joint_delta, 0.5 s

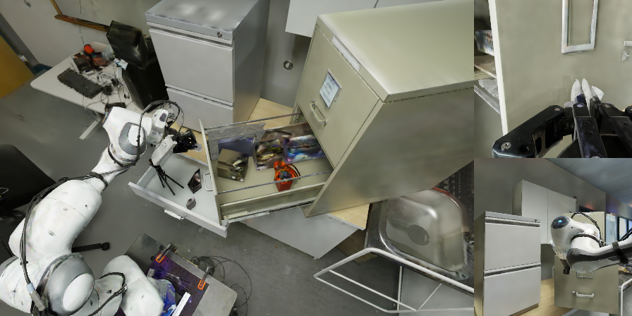R joints -13 -23 34 -123 -36 118 -8, 529 74 353, 51 -55 -67, -45 49 -74, 0. Camera 102 -346 1116, 49 28 -82, 50 -87 0

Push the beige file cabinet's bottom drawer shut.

R456568468538458556472501
